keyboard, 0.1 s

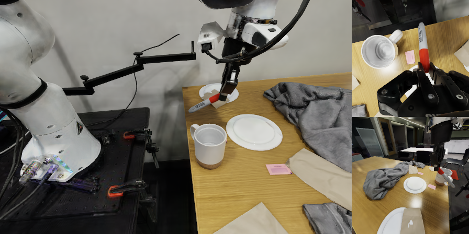R 116 285 439, -19 98 8, 22 -4 98, 18. Camera 459, -6 63 77, 100 9 0

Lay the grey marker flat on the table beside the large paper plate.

> d2 f11 w9 i1 e1 j3 x18
